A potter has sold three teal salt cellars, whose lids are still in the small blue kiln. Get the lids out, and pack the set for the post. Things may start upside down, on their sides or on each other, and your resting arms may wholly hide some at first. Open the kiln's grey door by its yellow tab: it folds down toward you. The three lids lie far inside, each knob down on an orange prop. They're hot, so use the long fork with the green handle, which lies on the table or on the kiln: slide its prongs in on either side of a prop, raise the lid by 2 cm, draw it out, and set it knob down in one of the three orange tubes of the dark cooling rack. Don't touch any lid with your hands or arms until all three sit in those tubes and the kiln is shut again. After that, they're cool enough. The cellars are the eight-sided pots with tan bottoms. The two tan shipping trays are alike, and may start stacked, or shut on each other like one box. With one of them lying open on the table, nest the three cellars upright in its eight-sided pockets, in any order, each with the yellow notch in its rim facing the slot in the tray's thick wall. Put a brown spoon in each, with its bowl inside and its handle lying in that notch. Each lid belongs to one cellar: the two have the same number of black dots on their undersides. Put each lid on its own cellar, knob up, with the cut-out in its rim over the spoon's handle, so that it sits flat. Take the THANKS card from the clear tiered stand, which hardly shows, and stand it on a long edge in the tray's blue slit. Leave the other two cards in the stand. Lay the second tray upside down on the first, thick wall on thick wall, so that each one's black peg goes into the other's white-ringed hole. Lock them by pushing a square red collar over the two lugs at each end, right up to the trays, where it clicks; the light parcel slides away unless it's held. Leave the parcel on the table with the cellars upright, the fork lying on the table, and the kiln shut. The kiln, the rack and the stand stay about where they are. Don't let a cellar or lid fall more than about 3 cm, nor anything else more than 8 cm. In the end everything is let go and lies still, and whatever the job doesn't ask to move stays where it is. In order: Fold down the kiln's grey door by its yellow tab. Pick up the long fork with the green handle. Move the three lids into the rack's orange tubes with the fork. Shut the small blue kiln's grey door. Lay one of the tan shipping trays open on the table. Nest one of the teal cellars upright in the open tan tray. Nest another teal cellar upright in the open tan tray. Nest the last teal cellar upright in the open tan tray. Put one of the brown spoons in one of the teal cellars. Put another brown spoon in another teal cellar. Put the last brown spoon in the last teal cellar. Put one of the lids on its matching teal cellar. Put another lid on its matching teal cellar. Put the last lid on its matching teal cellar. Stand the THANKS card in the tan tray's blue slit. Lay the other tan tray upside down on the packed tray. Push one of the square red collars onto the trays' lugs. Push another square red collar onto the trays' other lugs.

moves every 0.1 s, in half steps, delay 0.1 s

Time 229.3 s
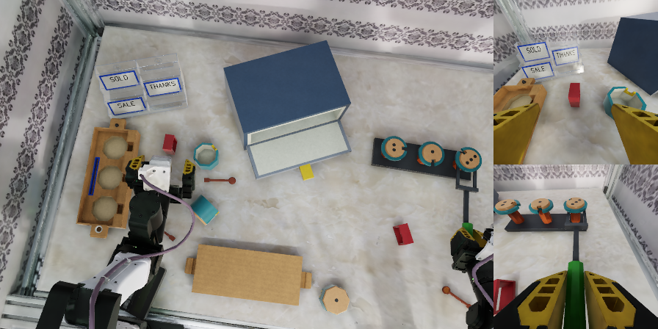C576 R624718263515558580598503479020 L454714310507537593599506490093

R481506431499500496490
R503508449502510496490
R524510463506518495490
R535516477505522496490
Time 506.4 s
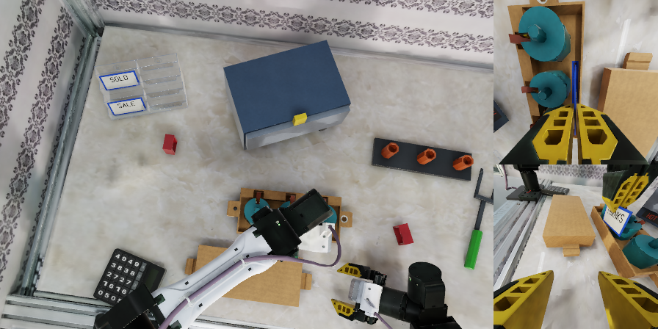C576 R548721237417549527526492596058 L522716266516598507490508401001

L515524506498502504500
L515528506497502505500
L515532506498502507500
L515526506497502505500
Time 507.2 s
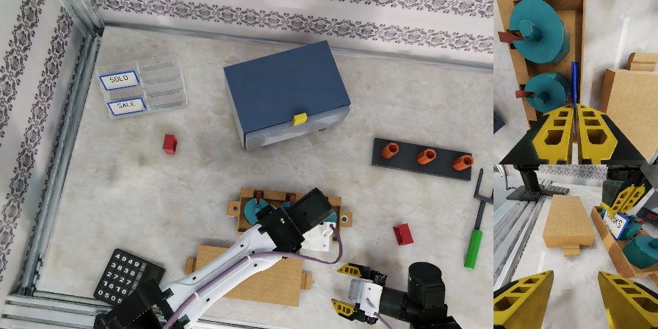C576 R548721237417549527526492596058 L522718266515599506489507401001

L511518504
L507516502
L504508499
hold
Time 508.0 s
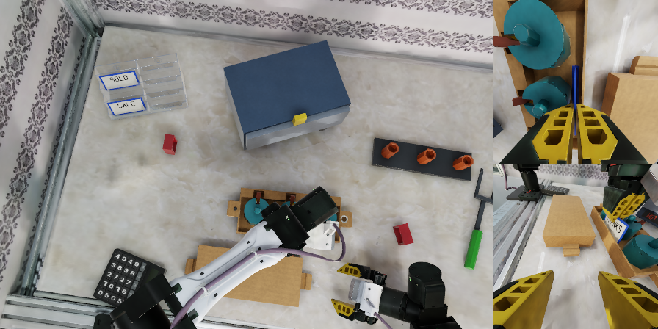C576 R548721237417549527526492596058 L524720267514599505488506401001

hold
L492502503
L489502506501496502500
L485502507
L481502508
L477504506500494503500
L474504505500494503500
L475504504500494503500
L475504504500494503500
L478506502498496504500
L481508502
L481512502498496504500
L484514502498496504500
L483514501498496504500
L483514501498496504500
L481514502498496504500
L481514502498496504500
L481514502499496506500
L483514501498496504500
L484512502498496504500
L486510501
L490504500
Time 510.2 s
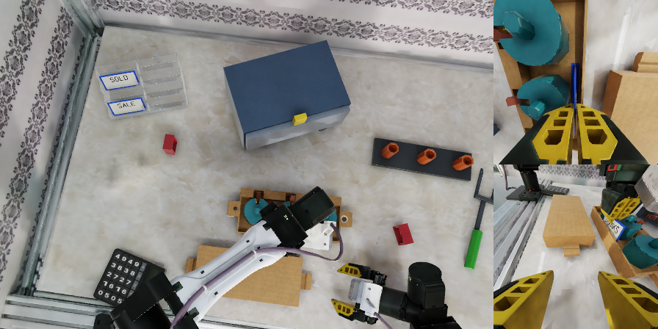C576 R548721237417549527526492596058 L522722267512599504489505401001

L494502499
hold
hold
L498500501501500502514
L498498501501500502508
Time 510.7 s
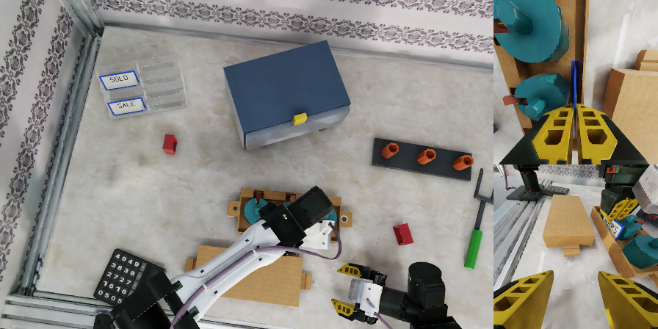C576 R548721237417549527526492596058 L522722267512599504489505401004

hold
hold
hold
hold
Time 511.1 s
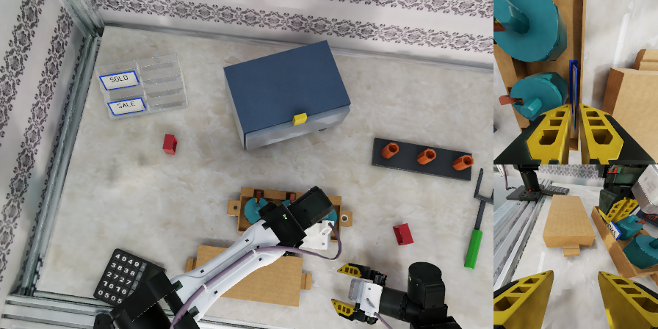C576 R548721237417549527526492596058 L522722267512599504489505401007

hold
L501488502503500498500
L501476502503500495500
L493456498505500493500
L485436497507502492500
L460406511509504498540
L437386527508506507540
L422404546507506515535
L421428558509508518515
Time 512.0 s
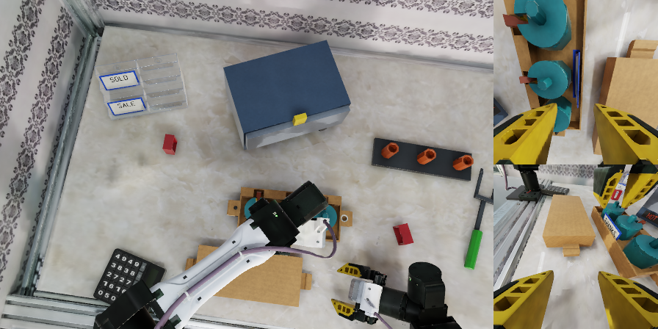C576 R548721237417549527526492596058 L516711271511599506490507401054

L415454554507510522508
L438466531504510518500
L443468535504510518500
L440472540505510519500
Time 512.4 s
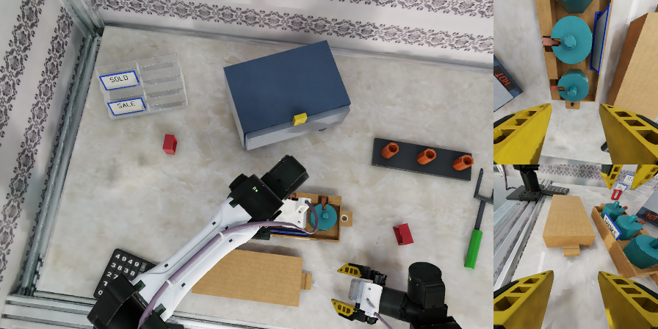C576 R548721237417549527526492596058 L505708278501600507489507401061

L429476549503508523500
L441484539501506520500
L440488540499508521500
L435490541499508524500
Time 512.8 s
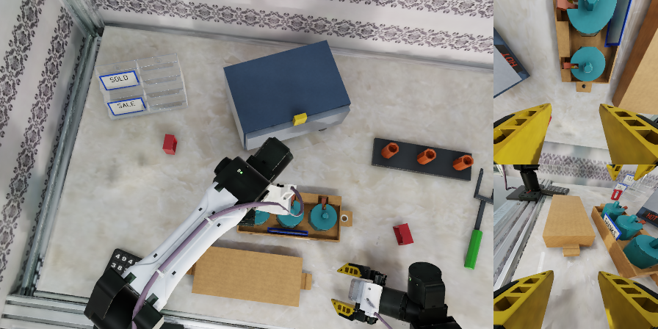C576 R548721237417549527526492596058 L496706286493599509488508401061

L426488548500508526500
L440488537499506521500
L437488537500508523500
L437486540499508524500
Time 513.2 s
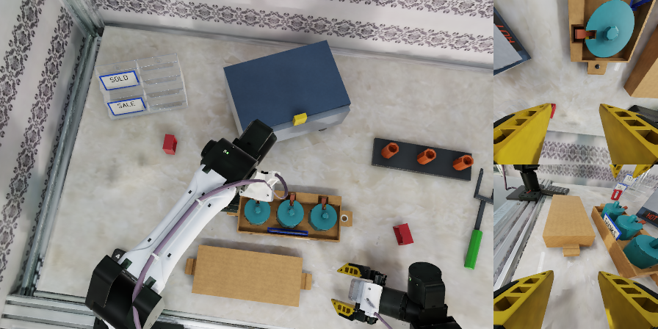C576 R548721237417549527526492596058 L486705293484598509487507401061

L426486548498508527500
L439488538497506522500
L435488536497506525500
L433488538497508525500
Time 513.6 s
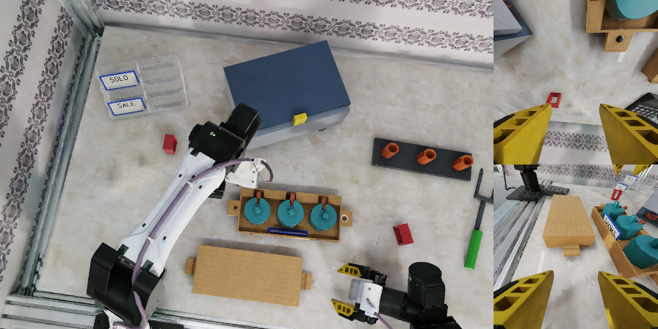C576 R548721237417549527526492596058 L477705300476596509487506401061

L425486547497508528500
L438488534496506524500
L435488536496506524500
L434486539497506525500
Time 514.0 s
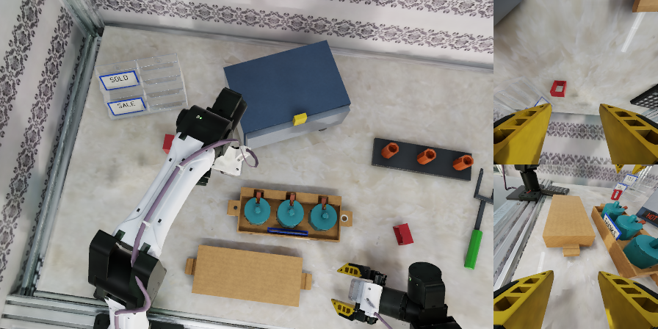C576 R548721237417549527526492596058 L468704307467594510486505401061

L427486550498506527500
L439488536497506522500
L437500537495506522500
L443508537493506523500
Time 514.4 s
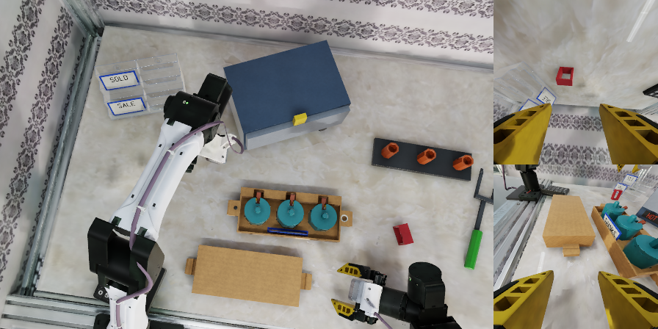C576 R548721237417549527526492596058 L460704314459591510486505401061

L444514545495504522500
L455510530495504519500
L468516518496504514500
L484518515497504510500
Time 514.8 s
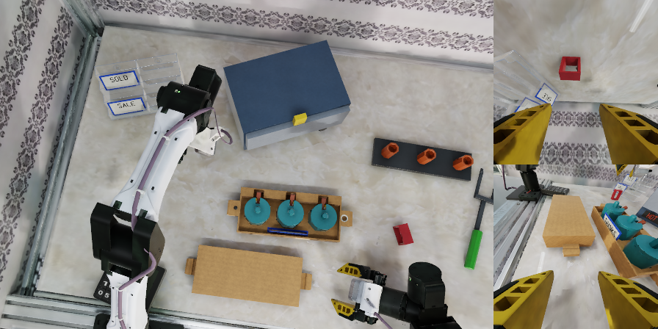C576 R548721237417549527526492596058 L453708320453588508486502401061

L491524517498504507500
L494530518498502507500
L495528517499504506500
L494516515
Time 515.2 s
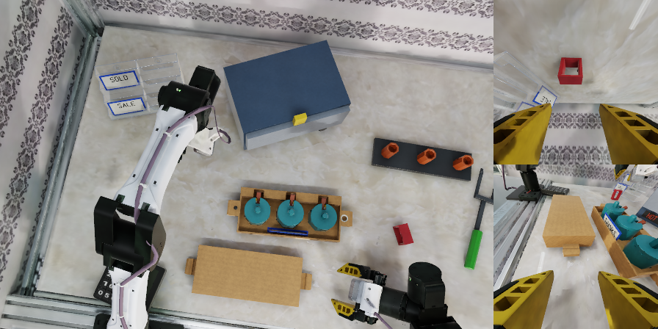C576 R548721237417549527526492596058 L453712321452588507486500401061

L496512511
L495516507497502505500
L494522502495502507500
L496526501492502506500
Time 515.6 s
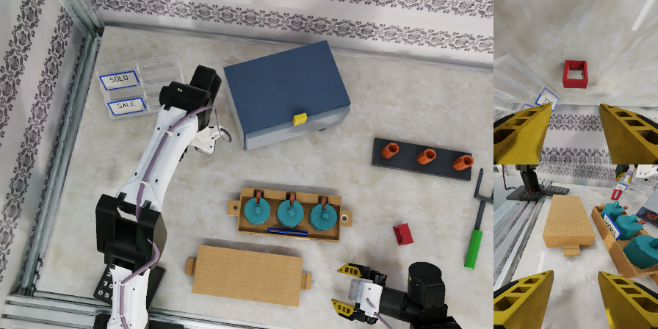C576 R548721237417549527526492596058 L454714322452588508485501401061

L496518501495502507500
L497510502497502505500
L497504502
L495502504
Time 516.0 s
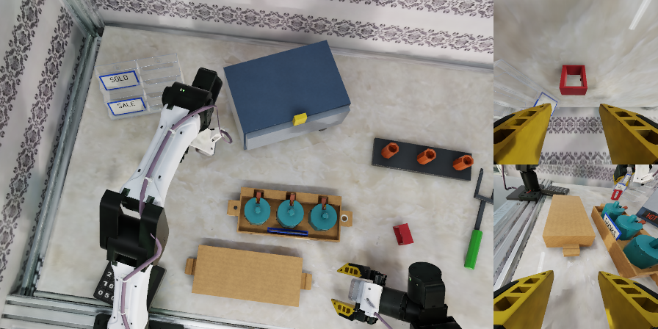C576 R548721237417549527526492596058 L454716322452587506485499401061

L495502504
L495502504
L497500502
L497496502
L498494504
L498496501
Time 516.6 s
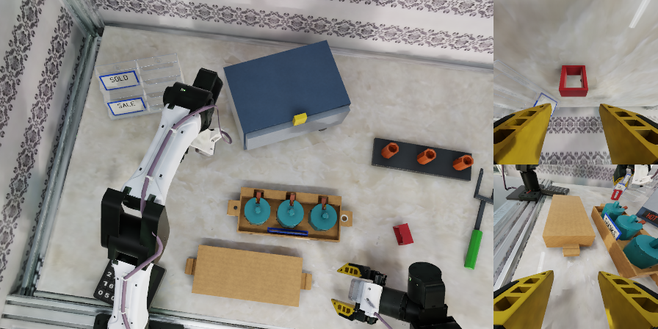C576 R548721237417549527526492596058 L453717322451587506485499401061

hold
L499500496
L499502496
L499502496
L504514499502500499500
L510528503
L508528504
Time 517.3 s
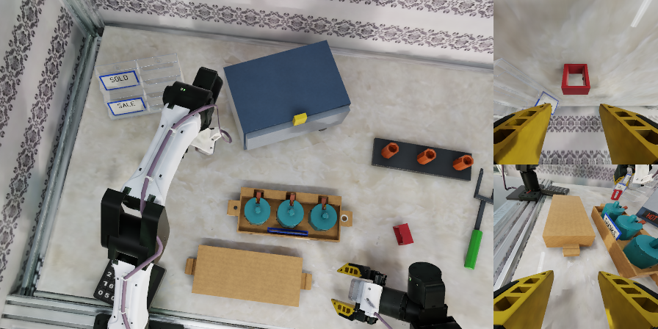C576 R548721237417549527526492596058 L453717323450587507485499401061

L509534505
L510538503
L511538501
L510532500
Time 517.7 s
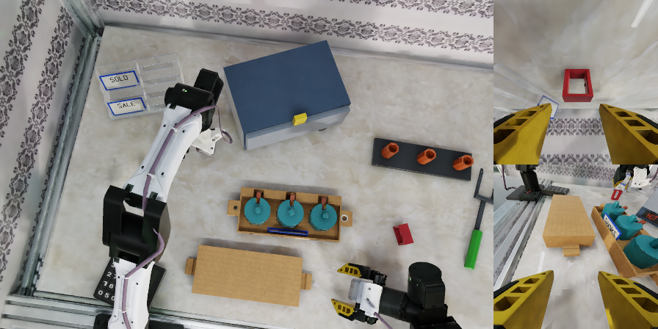C576 R548721237417549527526492596058 L453720323450586507485499401061

L510528500
L510528500
L509528498
L510528497
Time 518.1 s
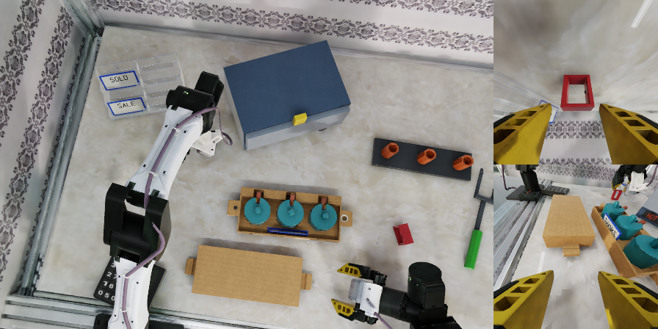C576 R548721237417549527526492596058 L453723323450586507485499401061

L509530495502498499500
L509524495
L509520498
L509516498
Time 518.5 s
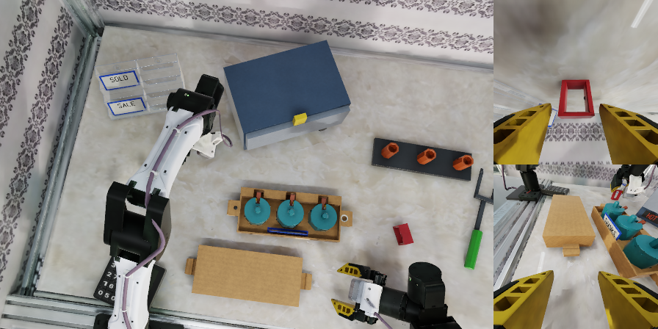C576 R548721237417549527526492596058 L453725323450586506485498401061

L510514497
L510514497
L509514495
L509512498
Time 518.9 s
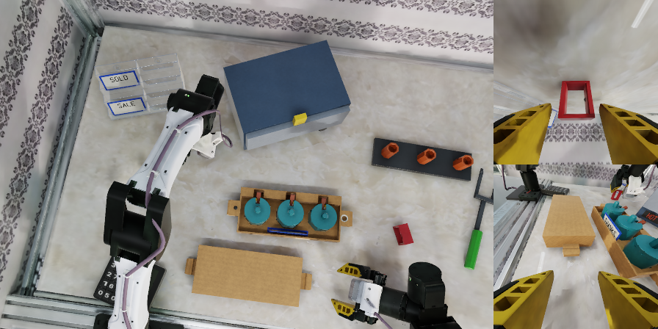C576 R548721237417549527526492596058 L453725323450586506484498401061

L507508499
L506504501
hold
hold
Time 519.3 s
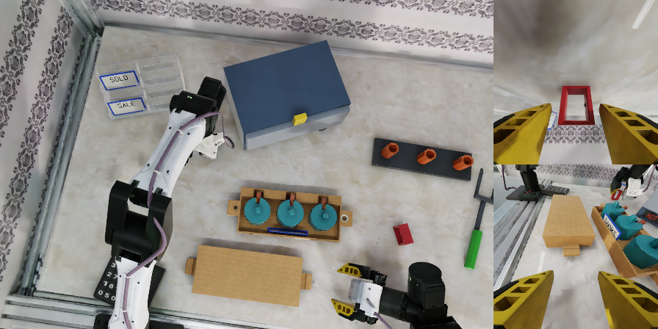C576 R548721237417549527526492596058 L454726323450586507485499401061

hold
hold
L502498499499502498460
L502500499499502498460
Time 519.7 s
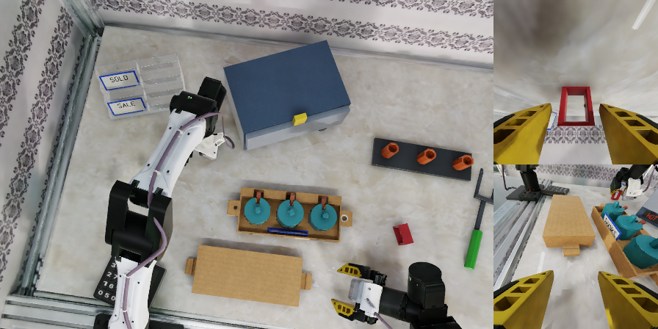C576 R548721237417549527526492596058 L454727323450586507485500401042

L502498499499502498460
L502498499499502498463
L502498499499500498463
L502498499499500498463
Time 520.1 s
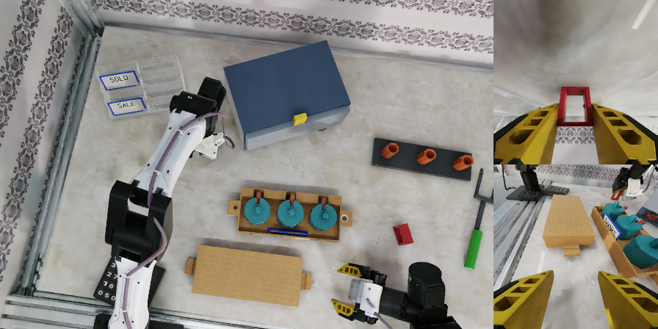C576 R548721237417549527526492596058 L454727323450586507485499401038

L499488498
L498476497503500498490
L498454494508496494490
L499432493513494487490
L504414499523484477490
L512400509531476468490
L511414514537468460490
